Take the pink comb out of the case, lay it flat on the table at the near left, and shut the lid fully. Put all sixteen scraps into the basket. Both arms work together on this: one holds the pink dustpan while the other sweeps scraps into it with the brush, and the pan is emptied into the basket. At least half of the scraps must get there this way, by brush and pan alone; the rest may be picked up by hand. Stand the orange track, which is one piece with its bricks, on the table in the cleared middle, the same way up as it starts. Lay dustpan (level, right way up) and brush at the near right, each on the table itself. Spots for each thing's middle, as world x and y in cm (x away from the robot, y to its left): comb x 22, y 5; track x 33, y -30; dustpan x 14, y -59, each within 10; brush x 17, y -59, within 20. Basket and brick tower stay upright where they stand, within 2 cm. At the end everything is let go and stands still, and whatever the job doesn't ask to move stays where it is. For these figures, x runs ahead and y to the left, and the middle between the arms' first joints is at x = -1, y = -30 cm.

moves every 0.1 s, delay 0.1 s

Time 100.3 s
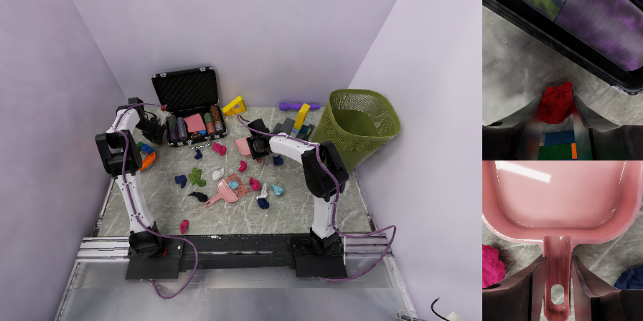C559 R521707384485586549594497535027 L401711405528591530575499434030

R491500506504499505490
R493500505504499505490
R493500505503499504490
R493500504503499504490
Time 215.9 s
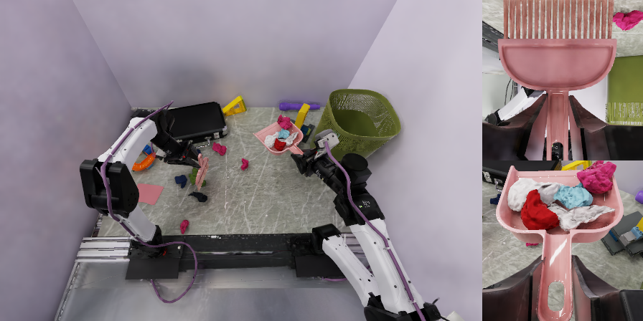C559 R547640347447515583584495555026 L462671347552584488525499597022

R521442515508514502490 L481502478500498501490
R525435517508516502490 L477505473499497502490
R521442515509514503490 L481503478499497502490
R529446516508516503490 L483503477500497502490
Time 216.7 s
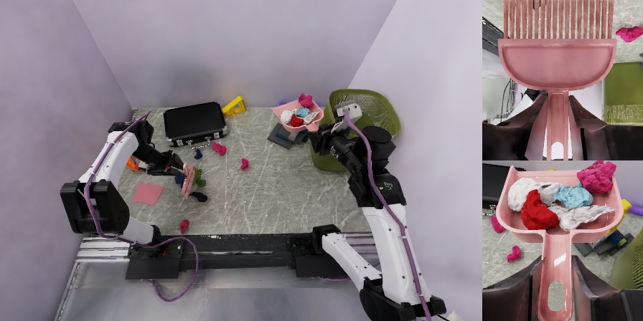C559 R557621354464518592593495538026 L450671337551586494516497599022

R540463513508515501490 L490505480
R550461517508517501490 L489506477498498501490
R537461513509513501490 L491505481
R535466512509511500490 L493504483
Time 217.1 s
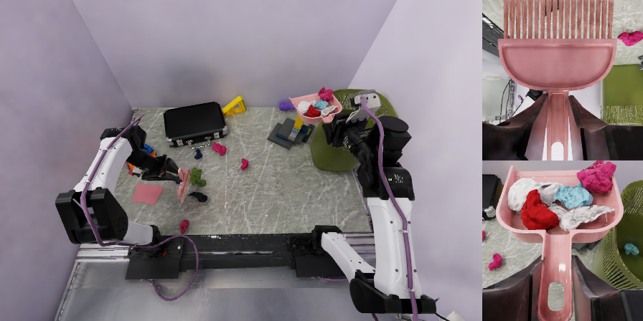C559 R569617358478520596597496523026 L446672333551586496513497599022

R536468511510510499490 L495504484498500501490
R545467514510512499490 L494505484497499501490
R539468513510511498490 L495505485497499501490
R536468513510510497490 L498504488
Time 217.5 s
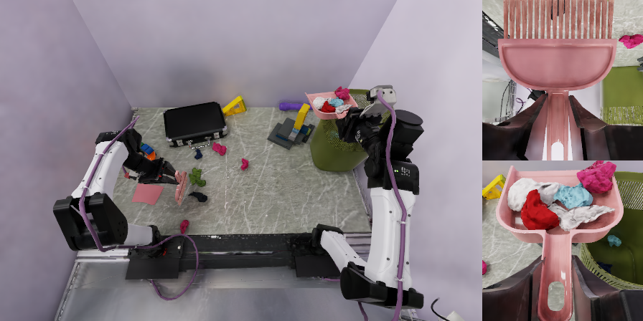C559 R580617361489522597599498512026 L444672330550586497512496599022

R537468513510509497490 L500504490
R544467514510511496490 L501504491
R540467512511511495490 L501504491
R532474511509508495490 L501503491
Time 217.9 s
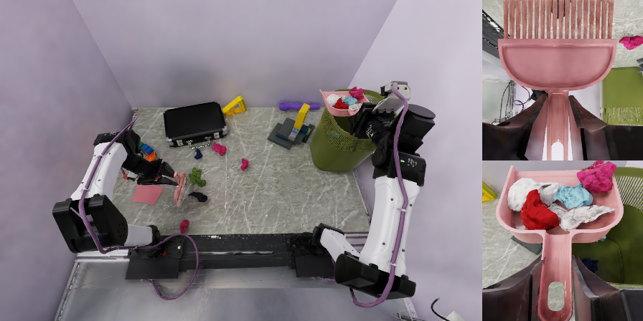C559 R591617364498524597600500502026 L443672329550587497512497599022

R526477510509506495490 L501502493
R528478510509507496490 L500501496
R527479510509507495490 L500501498
R523477510509506495490
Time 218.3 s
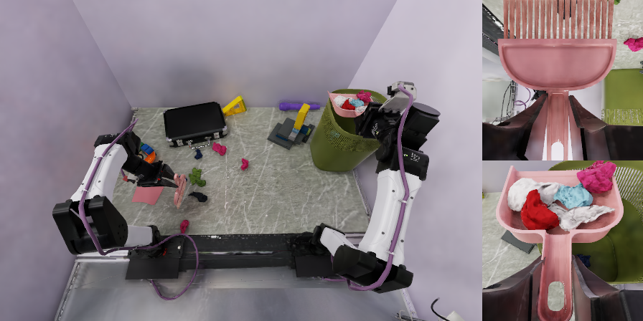C559 R597620366503528596600502497026 L444673328550586495512499599022

R519477509509504495490
R517478509509504495490
R517478509509504495490
R516479508509504495490
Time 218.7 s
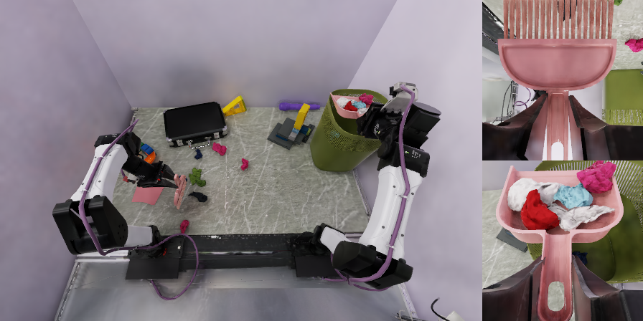C559 R600622367504530595600503495026 L444673327550586495512499599022

R516480508509504495490
R516481508509504495490
R515480508510507508490
R514480508511510520490
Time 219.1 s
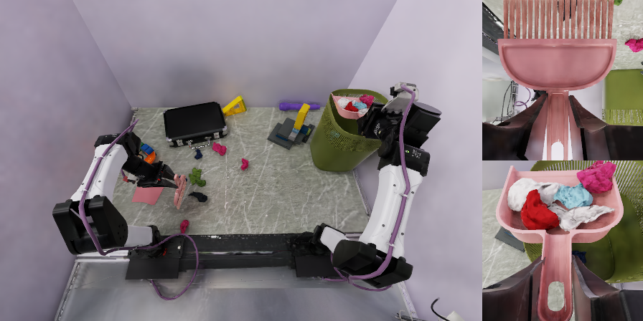C559 R601623367505531595600504493026 L444673327550586495512499599022

R513480508513515540490
R511478508515518554490
R508477508517520564490
R506476509517521569490
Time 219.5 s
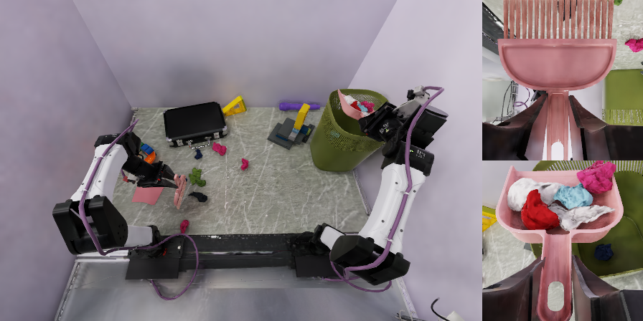C559 R603624367507531595589540480026 L444673327550586495512499599022

R505476510518522571490
R506473509518522572490
R507472509519523572490
R508468506519523571490
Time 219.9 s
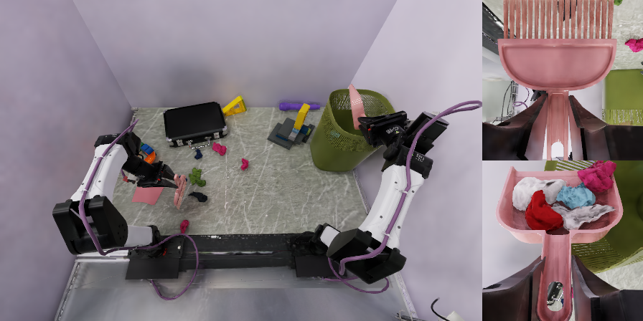C559 R602627368507534594534588466026 L444673327550586495512499599022

R507465505519521562490
R507462503519519553490
R509462502517515533490
R509465501515510517490
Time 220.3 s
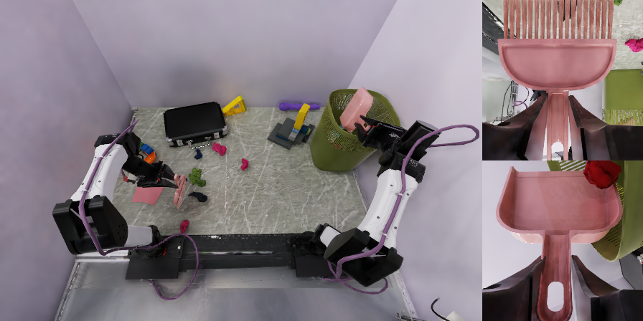C559 R602627369506534594468590470026 L444673327550586495512499599022

R509467502513507505490
R508471501512505499490
R508473501511504496490
R508474501511503495490
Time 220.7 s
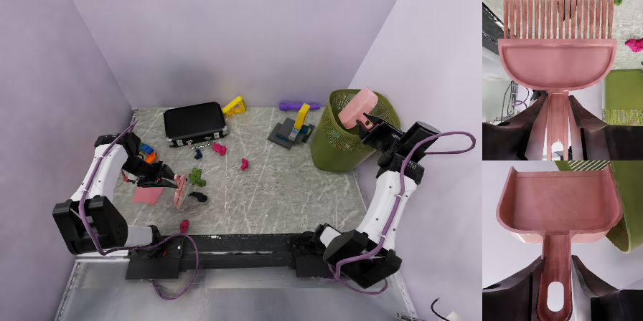C559 R602625369507532594454585474026 L444673327550586495512499599022

R507476501510503494490
R507480501508502494490
R505485501506502495490
R505491501504501496490
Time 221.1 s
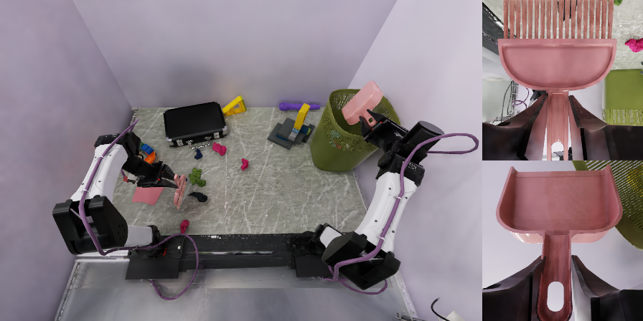C559 R603620369509526596455587480026 L444673327550586495512499599022

R503495501502501497490
R502498500
hold
hold
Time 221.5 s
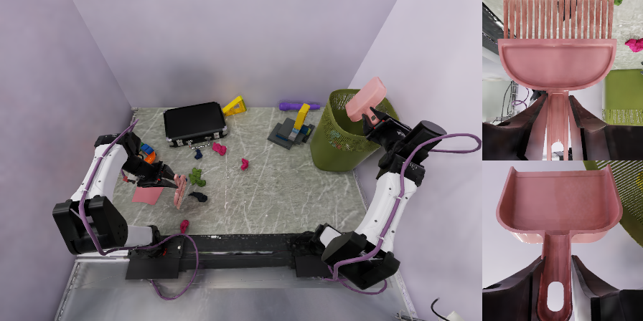C559 R604618369510523597457589484026 L444673327550586495512499599022

hold
hold
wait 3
R499501500498497487490 L499498499500499499490
R499501500497494474490 L498497498500497498490
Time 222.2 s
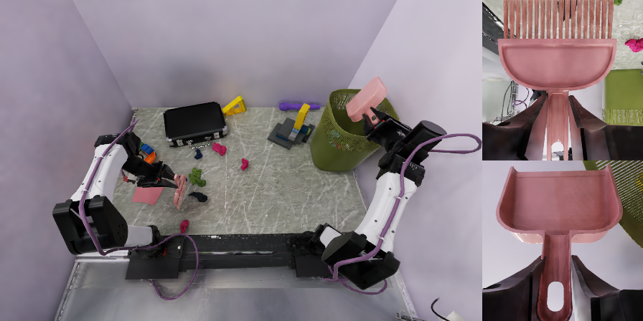C559 R604618369511523597458589484026 L444673327550586495512499599022

R499500500494490455490 L497495497500494496490
R500498500493487441490 L497493494500492494490
R501498501491485431490 L498495492499490492490
R502504502490484426490 L499498491499489491490
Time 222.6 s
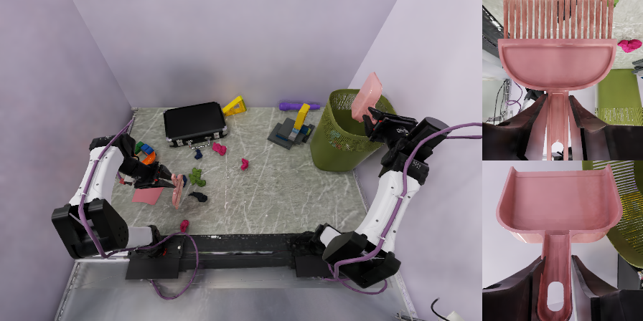C559 R604617369511521597498598480026 L441672327551586499505498600022

R502508502488483424490 L500501492499490491490
R501510502488483423490 L501503494500491491490
R501509502488484431490 L502501497501495493490
R502507501490487439490 L504499500501498494490
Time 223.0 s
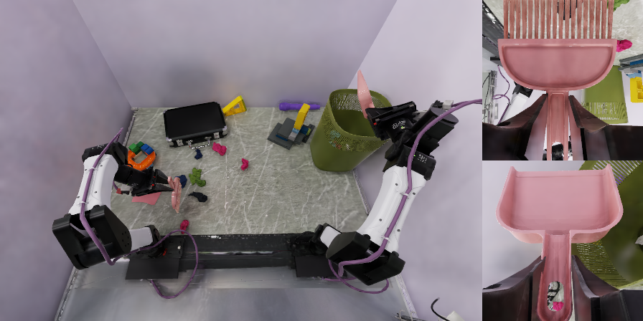C559 R604617369510520598564573478026 L440673324556583504494499600022

R493495497493491458490 L504498503502500496490
R483484494495494474490 L504498503502500496490
R482482493497496487490 L503498503501500497490
R474486489499493492490 L503498503501500497490
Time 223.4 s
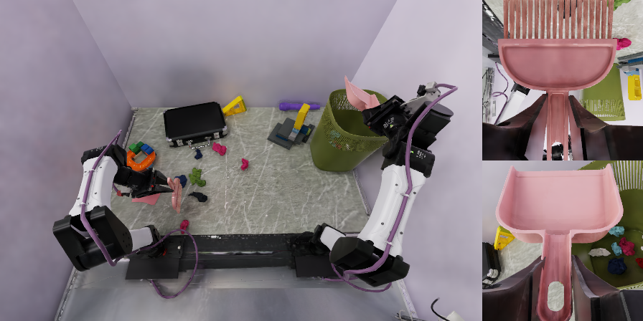C559 R601615369508521597590540484026 L440673324557582505493499600022

R468496485500490494490 L503499503
R459501483500487495490 L502500502
R452505483501483495490
R451511484500481495490
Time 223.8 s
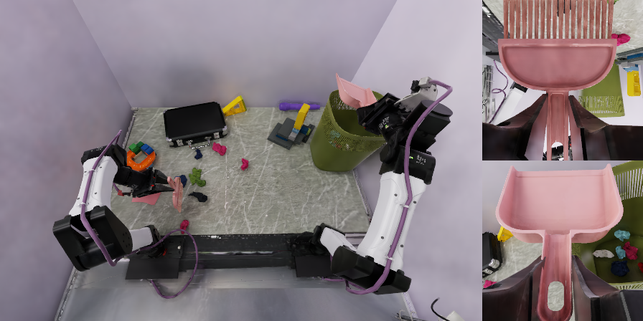C559 R592610364502517598594533493026 L441673324559581506493498600022

R455516487499481496490
R454519488499480496490
R453520488500479496490
R456518488500480496490
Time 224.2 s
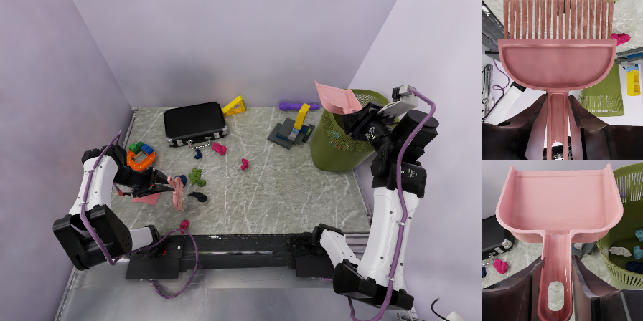C559 R579613359486516598596528509026 L441673324559580506493498600022

R457517488502479495490
R458518489503478494490
R462518492503480495490
R462521492504479495490
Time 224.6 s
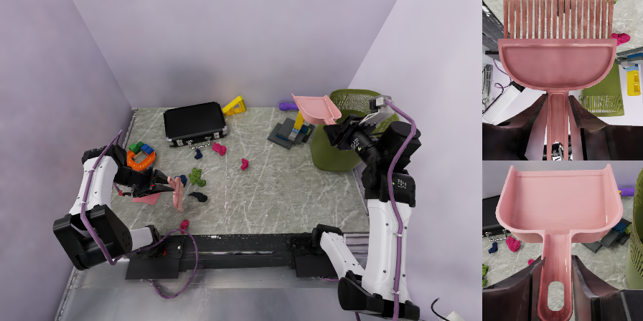C559 R567619354469516594593524527026 L441673324559580506493498600022

R462522492505479495490
R465521492505480495490
R465522491506479495490
R465523492507479494490
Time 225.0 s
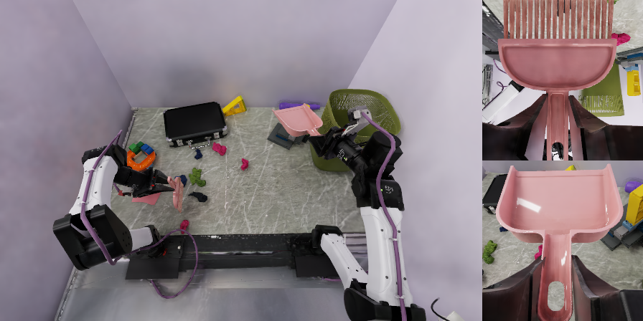C559 R557626351454517587588519543026 L441673324559580506493498600022

R468524493506480495490
R467527492506479495490
R468528492506478495490
R470527492506479495490
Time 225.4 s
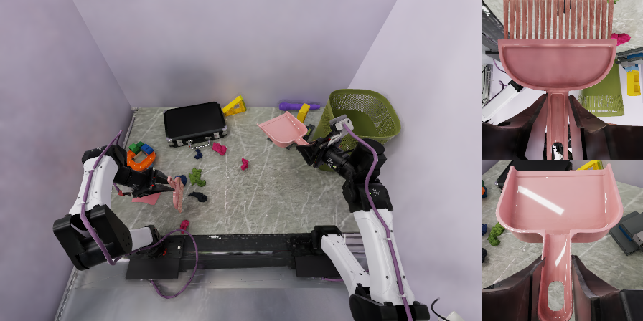C559 R549635349440516578580513558026 L441673324559580506493498600022

R469529490506478495490
R469529490507478495490
R470529490507479496490
R469531489507478496490
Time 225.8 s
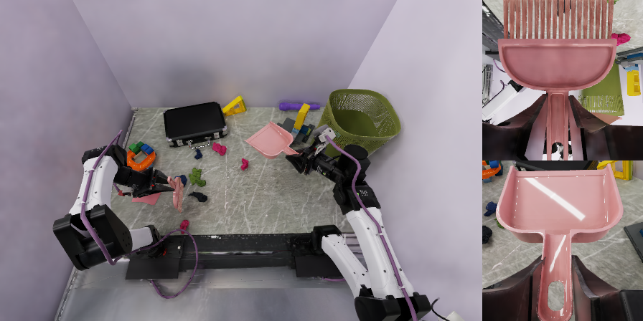C559 R541646346428518567569507572026 L441673324559580506493498600022

R469531489507477496490
R470530490506478496490
R470533490505478495490
R469534489506478495490
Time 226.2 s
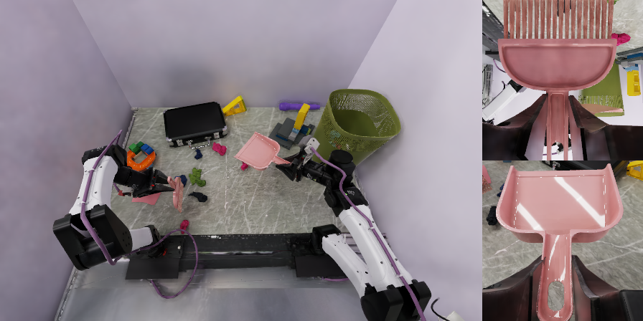C559 R534656343418518554555501584026 L441673324559580506493498600022

R471534489505479496490
R471534487506478496490
R471534487506477496490
R472532487506478497490
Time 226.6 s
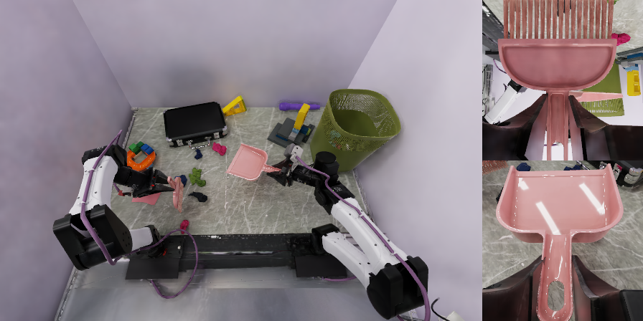C559 R526667341411522539539496592026 L441673324559580506493498600022

R471534485505478497490
R471535484505477497490
R472532485505478497490
R472535484505477497490
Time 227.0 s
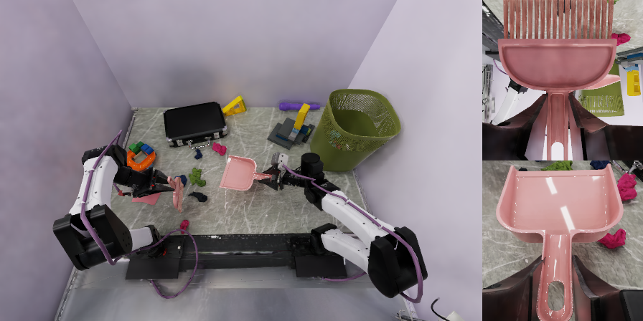C559 R518678339406526523522491597026 L441673324559580506493498600022

R473535483505477497490
R479526484504481499490
R483523484502484499490
R487518486502487499490
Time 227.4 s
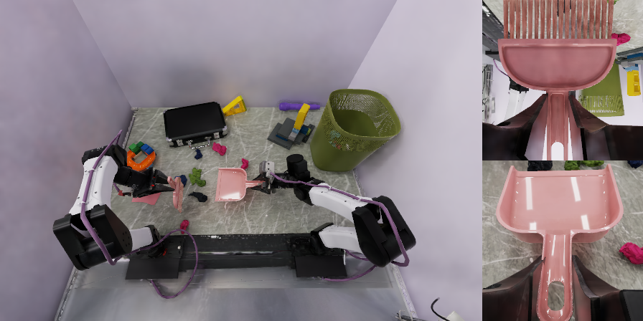C559 R512688336405531509505488599026 L441673324559580506493498600022

R490518485499489499490
R495518484496492498490
R499517484494494498490
R501517483493496498490
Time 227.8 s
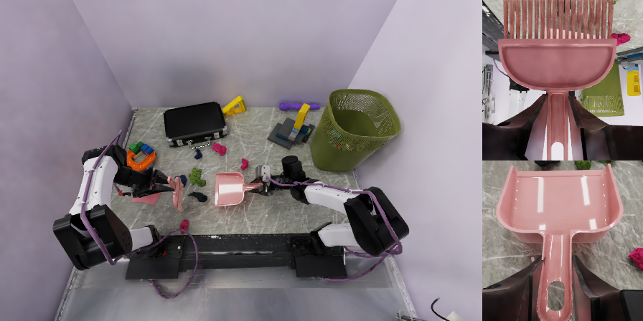C559 R510693335406533504499486599026 L441673324559580506493498600022

R503520481491496497490
R503519482491496497490
R502518483491497497490
R503518483491497497490
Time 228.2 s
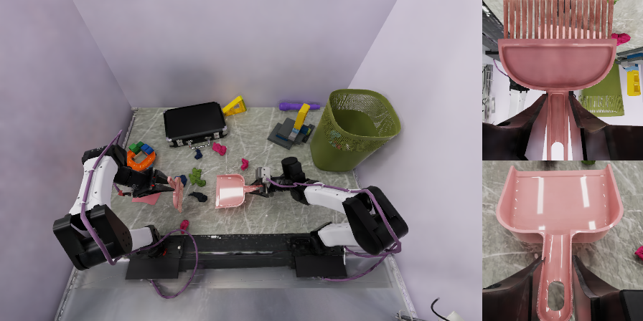C559 R511695334406535503499487599026 L441673324559580506493498600022

R503520482490497496490
R504521482490497496490
R504521482490498496490
R504520482490498496490
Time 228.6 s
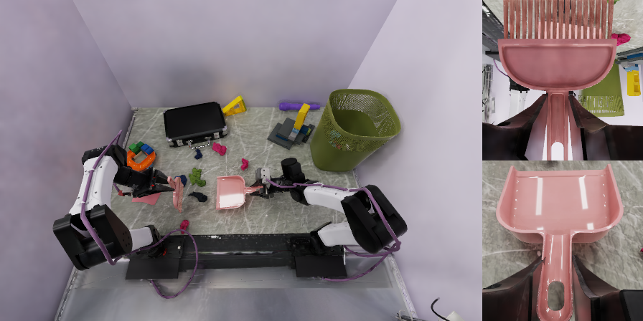C559 R511697333407536502498489599026 L441673324559580506493498600022

R504517483491498496490
R502514485492498497490
R502513486492498497490
R502513485492498497490
R502513486492498497490
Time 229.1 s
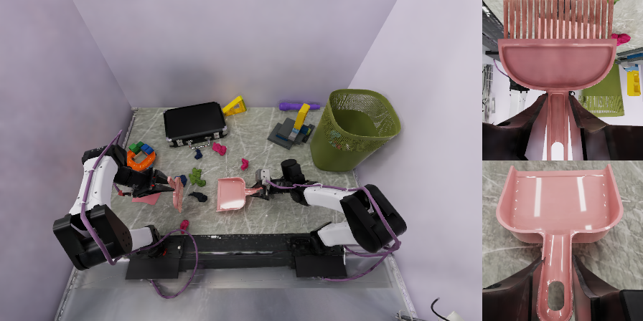C559 R512698332407537502498491600026 L441673324559580506493498600022

R502512487492498498490
R502509490494498498490
R501504494496499500490
R500500496
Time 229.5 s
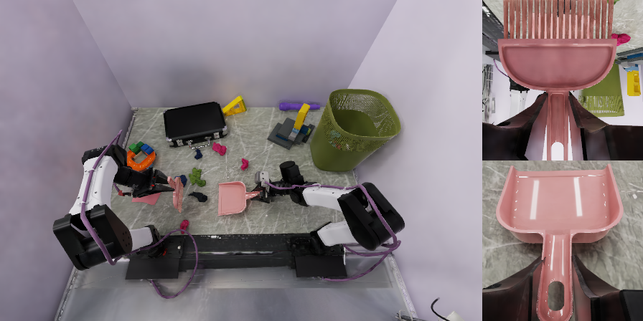C559 R513701329408540499497496600026 L441673324559580506493498600022

R499499497
R499498498
R499498499
R499498500
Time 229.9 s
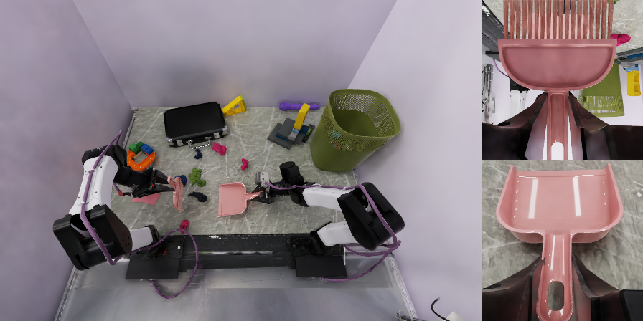C559 R513702329408540498497498600026 L441673324559580506493498600022

R499498500
R499498501
R499498501
R499498501
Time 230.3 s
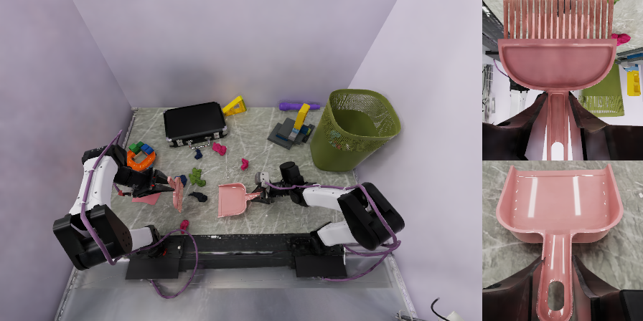C559 R513702328408539497497498600026 L441673324559580506493498600022

R499498502
R499498502
R499498502
R499498502
R500499502
hold
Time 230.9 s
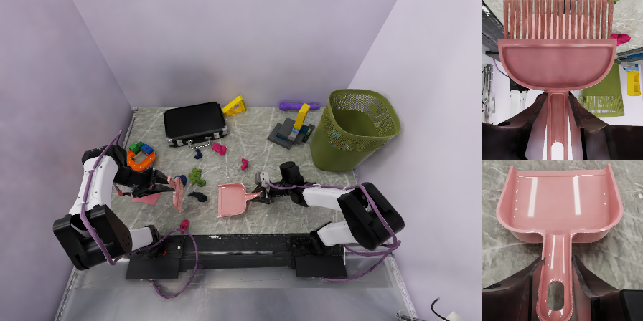C559 R512701328408539498497498600026 L441673324559580506493498600022

hold
L500506500
R500501500500500499490 L500513500
R500502500 L500528501
R500502500 L499538503
R500502501 L513531507504500501490
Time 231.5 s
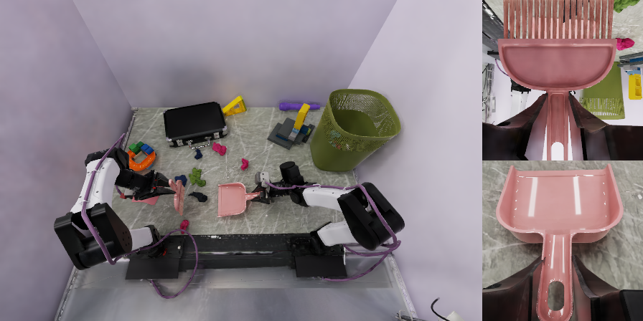C559 R512701328408539498497498600026 L441678323560580503493502600022

R500502501501500498490 L527518511507500502490
R500502501 L525505513508499502490
L529497515507495501490
L531496517505492499490
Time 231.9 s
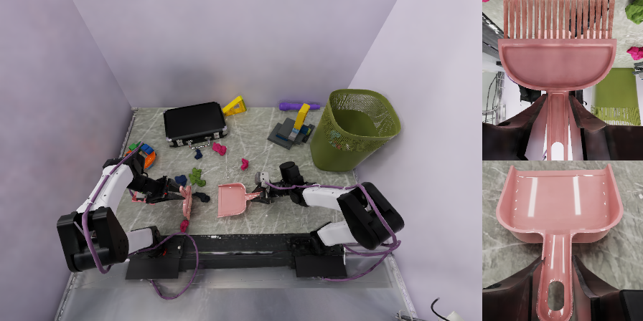C559 R512702328408539497496498600026 L449685321559581501499499600022

R500501502 L539496515503493498490
R501501502 L541495515502493497490
R501501502 L538497517501492496490
R500500503 L538499519500492495490
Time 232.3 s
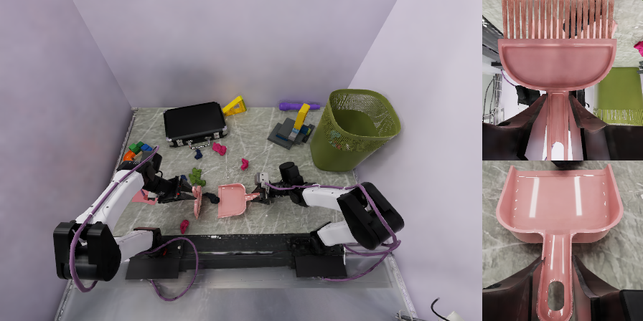C559 R512702328408539497496498600026 L460685321558582501501499600022

R500500503 L534498519501493491490
R501501502 L530498519501495488490
R501501502 L528496518501496486490
L530494517503499486490
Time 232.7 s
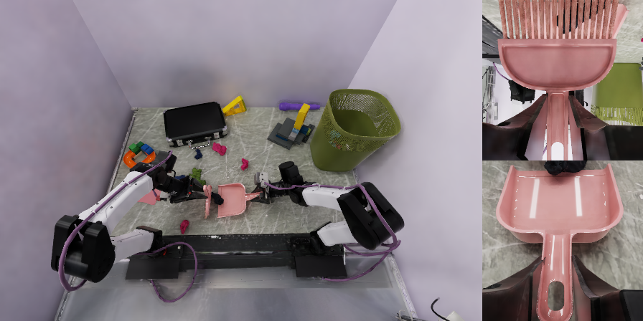C559 R512702328408540497496498600026 L470686323562578500499501600022

L534488518505502486490
L537483519506503486490
L532481518505502487490
L526479517505501488490
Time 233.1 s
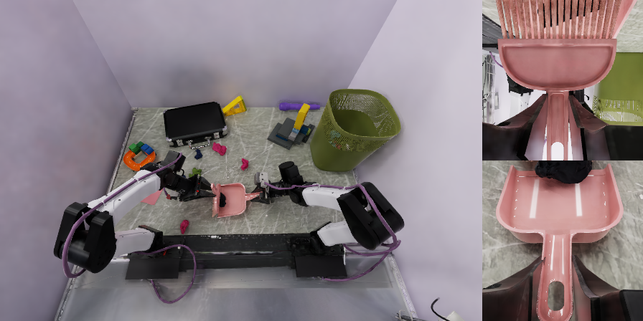C559 R512702328408540497496498600026 L478686325568573497502502600022

L512472516506499492490
L501466514507498495490
L487462511507496499490
L477464507506494503490
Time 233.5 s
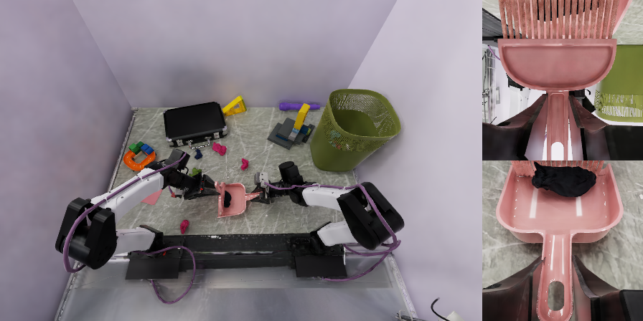C559 R512702328408540497496498600026 L481683326571571497503501600022

L473469504505494505490
L481479502504497505490
L483486501502498505490
L484489501502498505490
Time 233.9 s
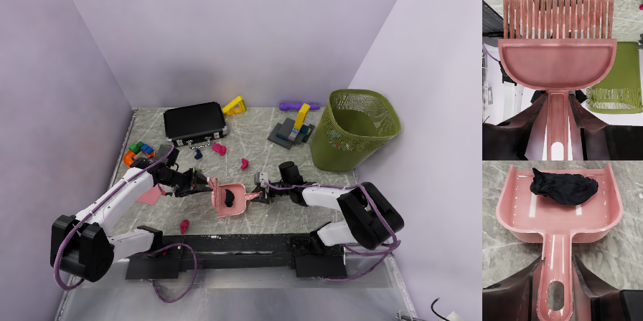C559 R512702328408540497496497600026 L474677326567574502497500600022

L483487503503497505490
L485485505505497504490
L488485505505498504490
L489486505505498503490
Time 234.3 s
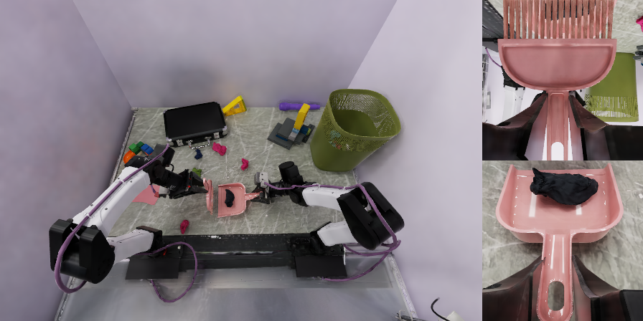C559 R512702328408540497496497600026 L470676325563578501495503600022

L489487506505498503490
L489487506505498503490
L490487507505498502490
L494487507506499501490
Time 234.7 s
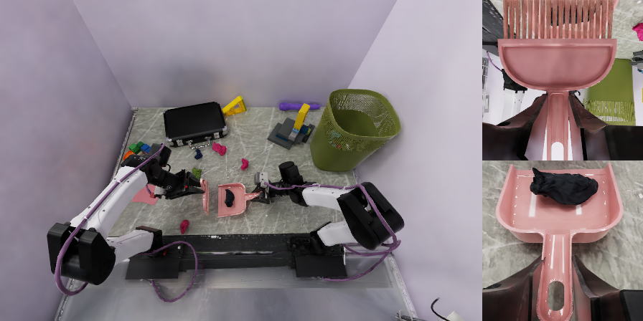C559 R512702328408540498496497600026 L467676324560580501494504600022

L496488508506499500490
L498488508507500500490
L499488509507499500490
L499488510507499499490
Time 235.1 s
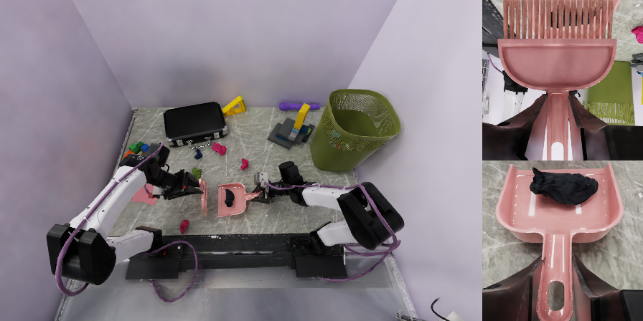C559 R512702329409540498496497600026 L466676323559581500493504600022

L499487510507499499490
L500489509506499499490
L500493506504500499490
L500497504
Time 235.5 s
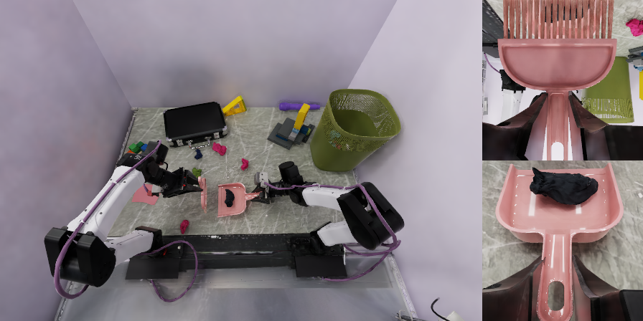C559 R512702329409540498496497600026 L466673325559581504493500600022

L500500503
L500500502
hold
hold
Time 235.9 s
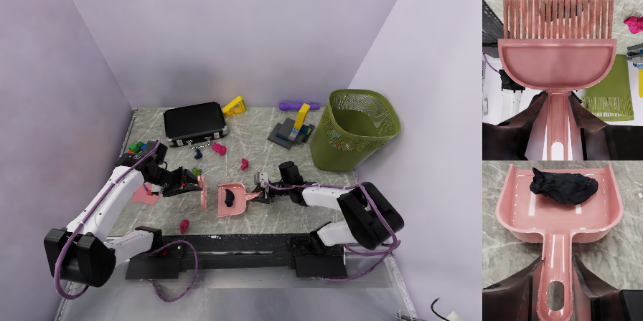C559 R512702329409540498496497600026 L465673325559580505493499600022

hold
hold
hold
hold
